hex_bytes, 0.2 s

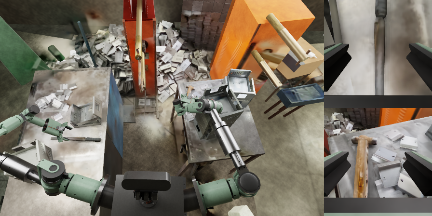R 250 1300 842, 34 54 77, 93 -8 -36, 73. L -667 1335 518, 46 89 -1, -2 0 -100, 75. Camera 1385, 1 87 49, 100 -1 0

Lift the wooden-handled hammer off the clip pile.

7237557FE89885E836003800800800800800800000
